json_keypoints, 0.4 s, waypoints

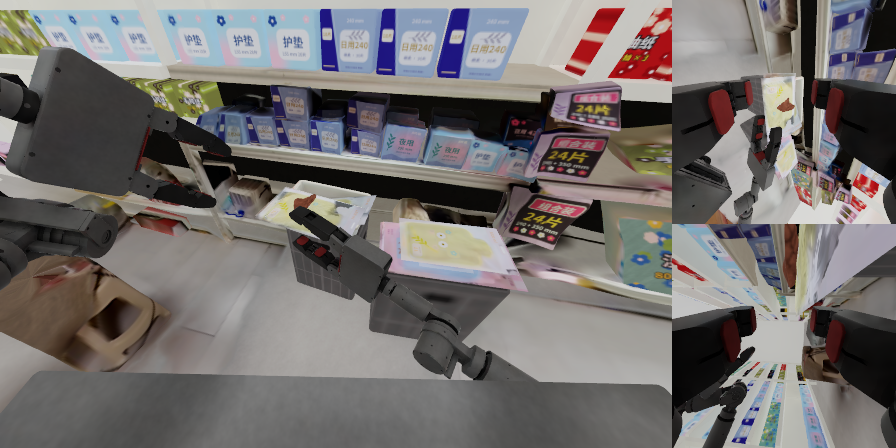R 622 125 569, 59 80 8, 4 6 -100, 106. L 616 313 752, 64 -27 -72, 64 -32 70, 106. Base. Camera 133 3 1046, 73 2 -68, 2 -100 0
{"right": {"points": [551.3, 28.1, 560.2, 619.4, 120.6, 632.1, 625.0, 128.4, 506.5]}, "left": {"points": [538.7, 345.6, 837.8, 656.3, 293.0, 795.9, 575.4, 332.9, 708.0]}, "base": [0.0, 0.0, 0.000]}

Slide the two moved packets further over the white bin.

{"right": {"points": [553.5, 42.4, 560.3, 613.0, 142.3, 629.9, 616.0, 148.8, 504.1]}, "left": {"points": [538.5, 346.4, 837.9, 656.2, 294.0, 795.9, 575.1, 333.7, 708.0]}, "base": [-0.1, -0.2, 0.000]}
